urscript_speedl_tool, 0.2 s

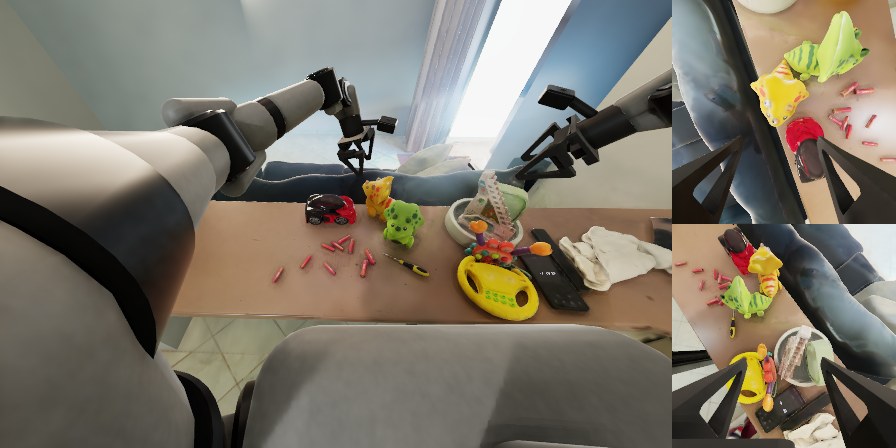R 399 237 396, -43 84 33, 61 0 80, 89. L 79 321 540, 35 93 -14, -35 -1 -94, 90. Base. Camera 491, 0 73 69, 100 0 0

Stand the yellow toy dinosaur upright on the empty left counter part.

speedl(in_tool([0.000, 0.000, 0.000, 0.00, 0.00, 0.00]), a=5) # right
rq_move(3) # right
speedl(in_tool([0.011, -0.014, 0.015, -0.05, -0.11, 0.30]), a=5) # left
rq_move(1) # left
set_base([0.000, 0.000, 0.00])
